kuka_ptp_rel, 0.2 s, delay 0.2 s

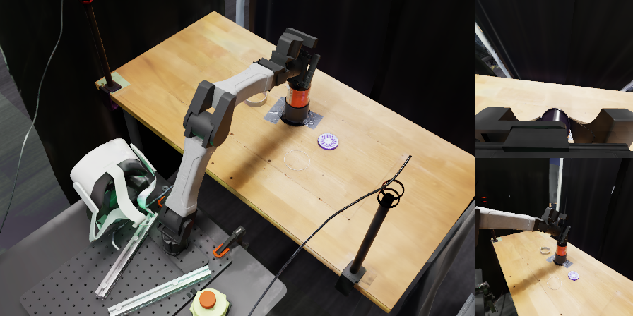R joints 10 121 104 -11 -2 -1, 594 109 170, 87 19 -46, 21 -98 -1, 57. Camera -297 -553 1137, 43 45 -78, 73 -69 0

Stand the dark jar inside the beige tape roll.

PTP_REL {A1 -0.20, A2 -0.12, A3 -0.22, A4 0.15, A5 -0.26, A6 0.09}
GRIP(17.1)
